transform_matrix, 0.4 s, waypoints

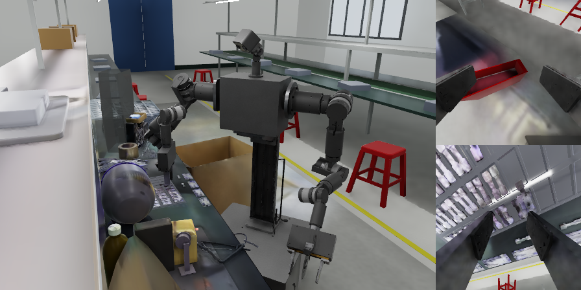R 409 -272 45, 0 1 -100, -93 -38 0, 42. L 570 400 -100, 75 1 -66, 0 -100 -1, 86. Base. Head -43 49. Camera 1559 585 730, -83 -44 -34, -46 89 0
right matrix: 0.378 -0.926 -0.001 0.409 -0.926 -0.378 0.006 -0.272 -0.006 -0.001 -1.000 0.045; gripper: 0.042
left matrix: 0.661 0.000 0.751 0.570 -0.007 -1.000 0.007 0.400 0.751 -0.010 -0.661 -0.100; gripper: 0.086
base: 0.000 0.000 0.000
head: -0.750 0.850

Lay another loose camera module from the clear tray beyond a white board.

right matrix: -0.192 -0.981 -0.004 0.489 -0.981 0.192 0.006 -0.338 -0.005 0.005 -1.000 0.047; gripper: 0.041
left matrix: 0.660 0.001 0.752 0.570 -0.005 -1.000 0.006 0.400 0.752 -0.008 -0.660 -0.100
head: -0.748 0.848
